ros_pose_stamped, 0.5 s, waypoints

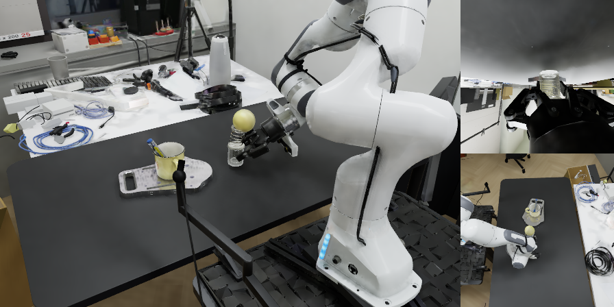R 515 -15 45, 20 84 -51, -97 23 -1, 53. Camera -427 556 683, 75 -43 -50, -50 -87 0
pose: {position: {x: 0.5152, y: -0.0146, z: 0.0445}, orientation: {x: -0.542, y: 0.680, z: 0.305, w: 0.387}}
gripper: {position: 0.0534}

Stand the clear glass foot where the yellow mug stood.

pose: {position: {x: 0.5004, y: -0.0138, z: 0.0375}, orientation: {x: -0.549, y: 0.680, z: 0.306, w: 0.378}}
gripper: {position: 0.0139}
